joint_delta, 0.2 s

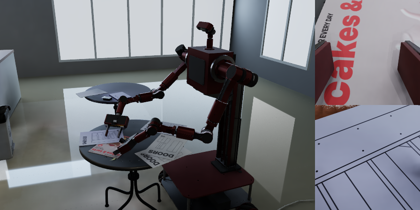R joints 142 -98 -86 -36 36 59 -65, 686 -52 24, 44 63 -64, 82 -57 0, 85. L joints -112 -91 121 -78 -21 45 13, 699 168 21, 62 -51 -60, -64 -77 0, 50. Camera 988 1677 873, -32 -88 -34, -94 34 0

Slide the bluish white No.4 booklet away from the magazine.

R504533510505539553437499 L500500500500500500500501
